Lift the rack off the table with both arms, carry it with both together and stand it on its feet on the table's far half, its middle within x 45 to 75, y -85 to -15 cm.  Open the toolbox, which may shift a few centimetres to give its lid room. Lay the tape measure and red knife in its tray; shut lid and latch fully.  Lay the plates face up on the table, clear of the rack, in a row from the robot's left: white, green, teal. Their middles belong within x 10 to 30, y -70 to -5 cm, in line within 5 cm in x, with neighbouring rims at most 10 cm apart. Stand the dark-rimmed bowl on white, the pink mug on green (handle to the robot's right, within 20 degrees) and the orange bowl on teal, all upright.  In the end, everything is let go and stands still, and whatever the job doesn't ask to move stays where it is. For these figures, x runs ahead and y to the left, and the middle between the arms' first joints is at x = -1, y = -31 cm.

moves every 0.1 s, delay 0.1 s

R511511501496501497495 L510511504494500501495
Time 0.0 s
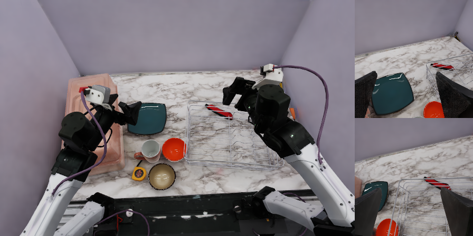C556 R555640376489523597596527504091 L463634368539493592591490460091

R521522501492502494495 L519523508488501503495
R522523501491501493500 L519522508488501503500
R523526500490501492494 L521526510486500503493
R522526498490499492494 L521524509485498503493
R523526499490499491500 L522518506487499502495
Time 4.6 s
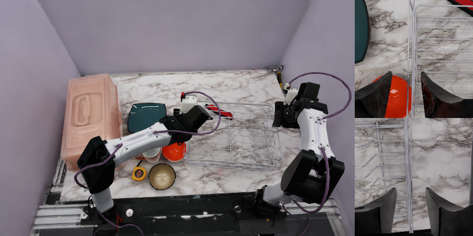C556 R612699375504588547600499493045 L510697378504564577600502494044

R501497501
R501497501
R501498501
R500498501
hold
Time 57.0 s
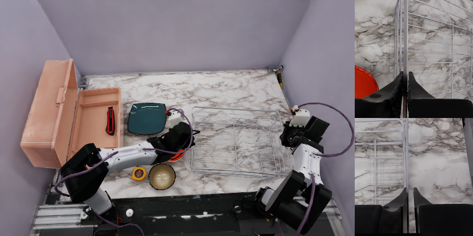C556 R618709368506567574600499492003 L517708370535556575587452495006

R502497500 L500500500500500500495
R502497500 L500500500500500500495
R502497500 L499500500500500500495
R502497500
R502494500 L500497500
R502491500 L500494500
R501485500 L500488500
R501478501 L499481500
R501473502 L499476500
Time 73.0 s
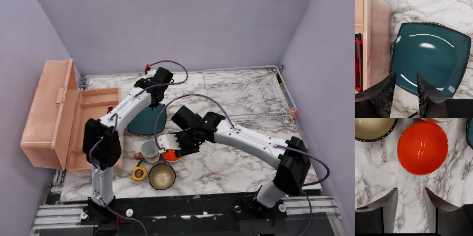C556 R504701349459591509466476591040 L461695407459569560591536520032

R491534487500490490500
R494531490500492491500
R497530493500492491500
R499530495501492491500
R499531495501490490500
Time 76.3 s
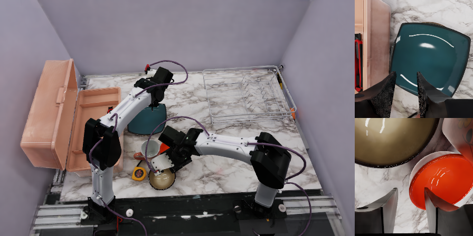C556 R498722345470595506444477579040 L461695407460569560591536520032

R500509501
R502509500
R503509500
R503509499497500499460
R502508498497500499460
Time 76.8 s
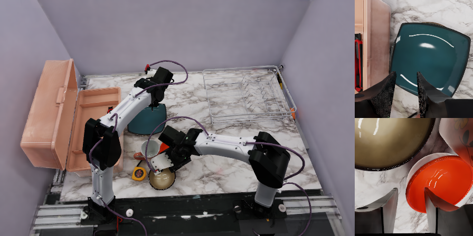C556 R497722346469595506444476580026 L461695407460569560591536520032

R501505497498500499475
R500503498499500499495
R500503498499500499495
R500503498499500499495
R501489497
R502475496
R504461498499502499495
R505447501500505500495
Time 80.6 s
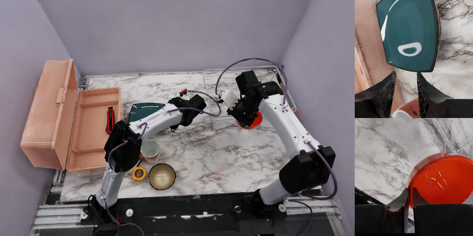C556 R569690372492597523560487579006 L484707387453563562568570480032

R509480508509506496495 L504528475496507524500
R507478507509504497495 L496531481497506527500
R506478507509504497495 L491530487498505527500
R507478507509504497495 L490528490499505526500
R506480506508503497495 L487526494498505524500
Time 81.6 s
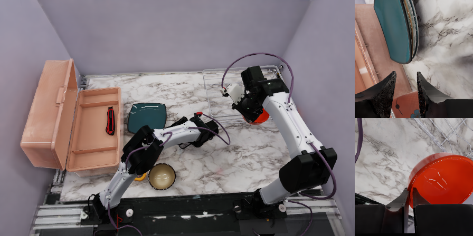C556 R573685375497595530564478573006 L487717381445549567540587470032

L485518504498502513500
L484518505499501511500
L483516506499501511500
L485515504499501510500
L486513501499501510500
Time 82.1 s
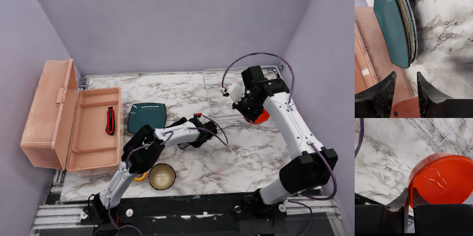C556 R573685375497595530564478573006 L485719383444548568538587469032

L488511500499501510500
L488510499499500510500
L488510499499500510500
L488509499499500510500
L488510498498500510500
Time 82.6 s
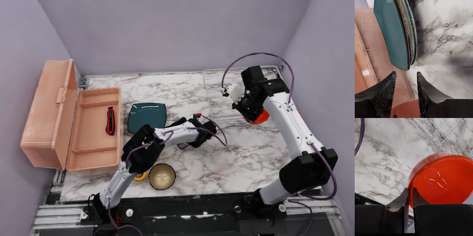C556 R572685374497595530564479574006 L485720384444546569536588470032

L490510498498500508500
L494506498498500505500
L498501499
L500498500
L501498500
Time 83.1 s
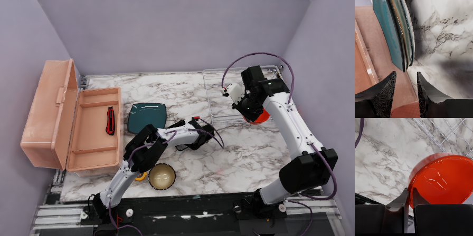C556 R572685374497595530564479574006 L482723383441544568530590468032

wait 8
L500499502
L499499504500499499500
L498499505501498498500
L497499506501497498500
L497499507501497498500
L498500508501498498500
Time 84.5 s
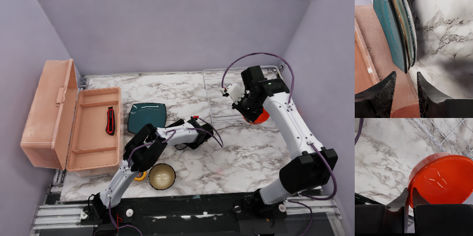C556 R572685374497595530564479574006 L481722385440544567530590469032

L498501507
L498502506501498499500
L499502505
L500502504
L500503504
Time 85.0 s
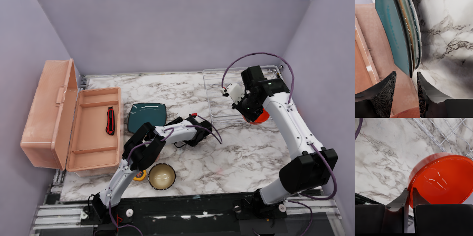C556 R572685374497595530564479574006 L480721386439544566532590470032

L500503503
L500503503
L500503502
L501503502
L501503502
L501503502500499499486
L501502501500499499486
L501501501500499499490
hold
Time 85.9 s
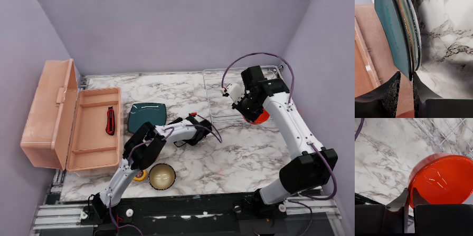C556 R572685374497595530564479574006 L479722387438544565532590470019

hold
hold
L500501499500500500494
L500501499500500499494
hold
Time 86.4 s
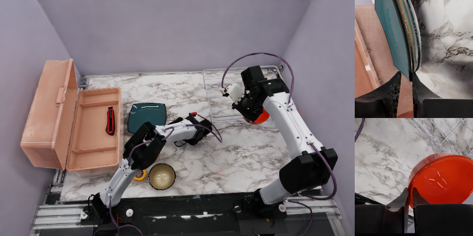C556 R572685375497595530564479574006 L480722387438544565532590470014

hold
hold
hold
hold
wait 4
L500499500500500500494
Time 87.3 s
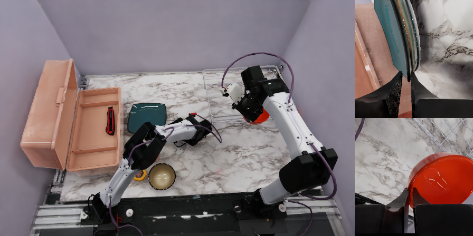C556 R572685375497595530564479574006 L479723387438544565532590470014

L501498500500500500494
hold
L501498500
L500498501
L500498501
L501498501501500500494
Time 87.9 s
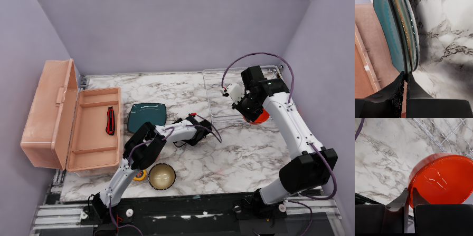C556 R572685375497595530564479574006 L479723387438544565532590469006

L501498501501500500494
L500497501
L501498501
L501498501
L501498501
L500498501
L500498501
L501498501
L500498501
L500498501
L500498501
L500498501
L500498501
L500498501
L500498501
L500498501
L500498501
L500488501
L500479500
L501464500501501500496
L500450499500503501496
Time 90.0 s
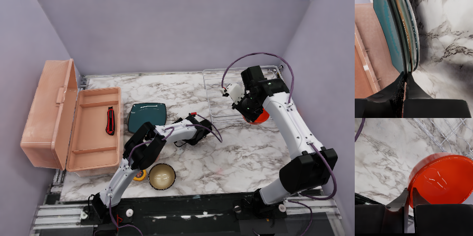C556 R572685374497595530564479574006 L480722387439545565535589470005

L500442498500509502496
L500438497501514503496
L501444496501519504496
L504456494500522506496
L509466494500524508496
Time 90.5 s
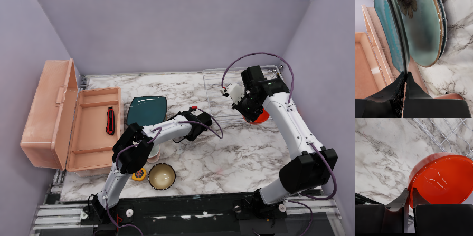C556 R572685374497595530564479574006 L480706385448547571534588467005

L514470495501525507496
L519467493502526505496
L523461490503528503496
L529456486504530502496
L532455482505531501496
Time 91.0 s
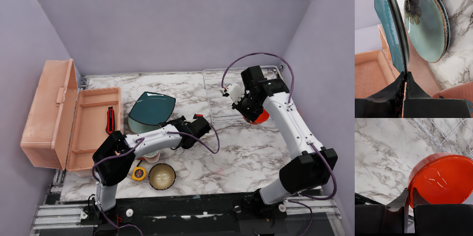C556 R572685374497595530564479574006 L486698380468547582519588457005

L536457477505532501496
L537460474504532501496
L537465472504532500496
L536468471504532500496
L534473470504532499496
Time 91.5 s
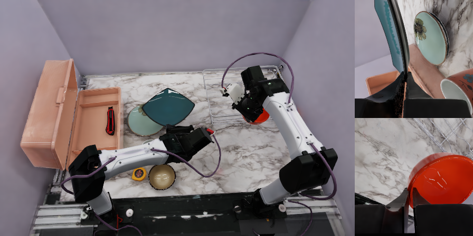C556 R572685374497595530564479574006 L498687368499547588500588453005

L533475470504532498496
L533479470504532496496
L533481471504532495496
L534484472504533494496
L535485472504533493496
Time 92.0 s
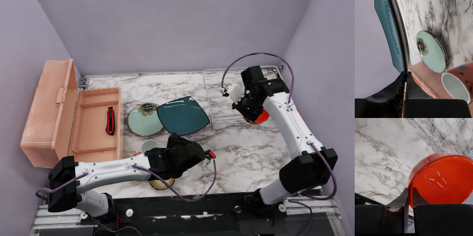C556 R572685374497595530564479574006 L505685354527549583480587455005

L537487473504534491496
L540487473504535490496
L544488474504536489496
L548488474504536488496
L555489476504537486496
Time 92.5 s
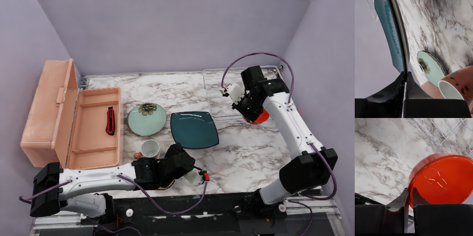C556 R572685374497595530564479574006 L510690344550554568462584460005

L560489476504538485496
L567488481504537484496
L572487486505535483496
L570485491505531482496
L570486496505527482496
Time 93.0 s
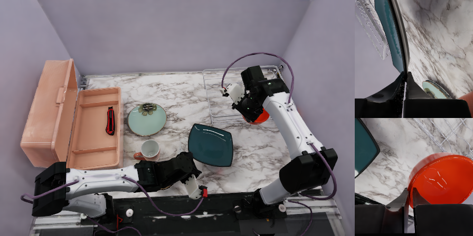C556 R572685374497595530564479574006 L523700337567559545449581471005

L571482499505526481496
L574478501506525480496
L565466500506521478496
L555452499507517476496
L547442498508513474496
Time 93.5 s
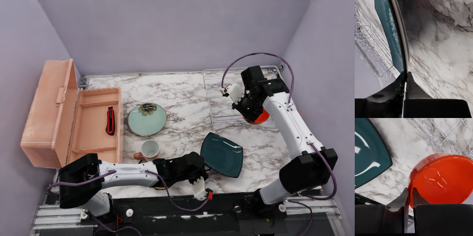C556 R572685374497595530564479574006 L533712336570564531441577475005

L543440500508511474496
L553450504508513476496
L564458507507516477496
L560461506507515478496
L558469505506515479496
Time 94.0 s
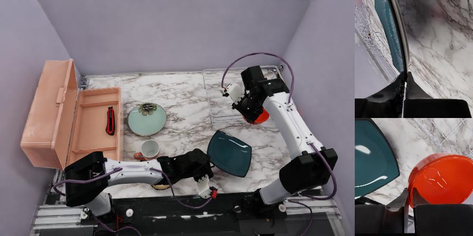C556 R572685374497595530564479574006 L542710339575559528444580479005

L557474505506516481496
L565477508505517481496
L569477510505518480496
L566479509505519479496
L564481507506521479496
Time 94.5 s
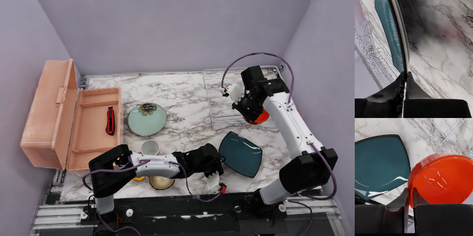C556 R572685374497595530564479574006 L554718343577561520442579483005

L561481505506522479496
L551486501506519480496
L539493496505517482496
L529493492504514483496
L524495491503513485496
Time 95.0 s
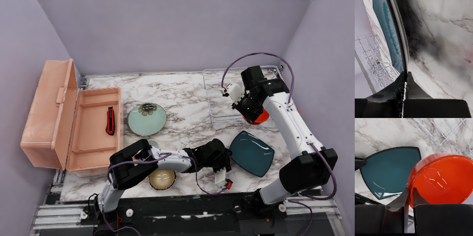C556 R572685374497595530564479574006 L565723347583555514446584491005

L520498490502512487496
L517500490502511488496
L515499489502510489496
L513501489501510490496
L511502489501510491496
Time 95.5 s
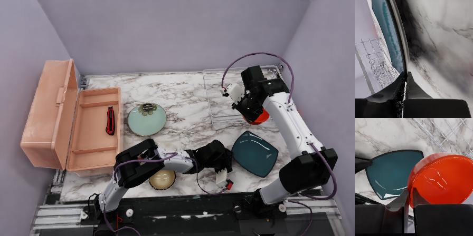C556 R572685374497595530564479574006 L568725347585551513450586493005

L510504489500510492496
L509507488500509492496
L508509488500509493496
L507510488500509494496
L506509487500509494496
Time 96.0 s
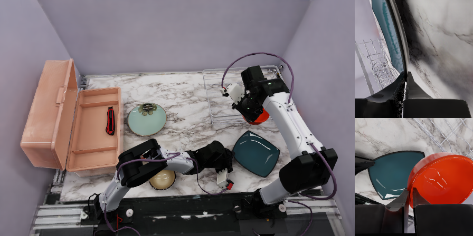C556 R572685374497595530564479574006 L569726348587548513452588494005

L504508487500509495496
L504507487499509496496
L503507487499509496496
L503507486499509496496
L503507486499509496496
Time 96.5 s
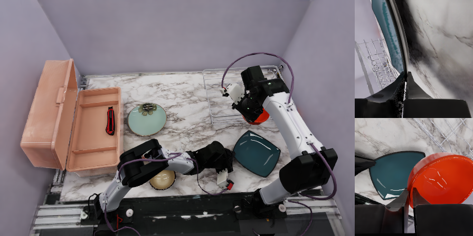C556 R572685374497595530564479574006 L569726348587547513453588495005

L503506486499509496496
L504504487499508497496
L504503487498507498496
L503502490498505499496
L502501491498504500496
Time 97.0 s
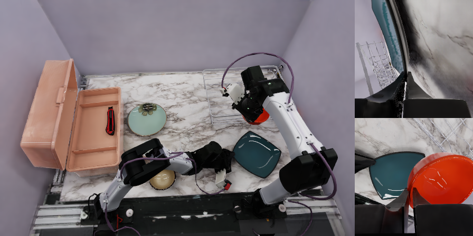C556 R572685374497595530564479574006 L569728347589544509456590497005

L502500494
L501500496
L501500498
hold
hold
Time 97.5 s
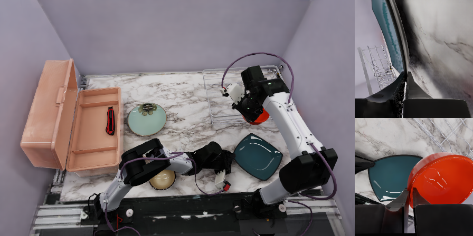C556 R572685374497595530564479574006 L570728345590544506456590497005

R504505488500507500495 L500500499500499501518
R507510476500514500495 L500500499500499501518
R509521468500519500495 L500500499500499501516
R510522466503522500495 L499499503
R511520470506523500495 L497500507
R511521472507522499495 L497499508
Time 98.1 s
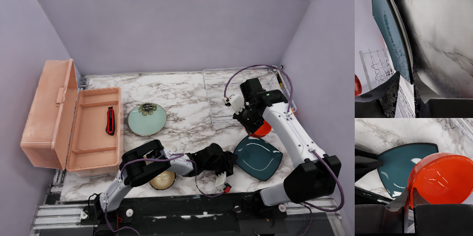C556 R575695362501597524576483563006 L571728343590544504456590498021

R509513482507518499495 L497499508
R509515482507518498495 L488498506500497501500
R510518482506520498495 L480496504500497502500
R510519482505518498495 L478496502500497502500
R509524487504517498495 L476479504
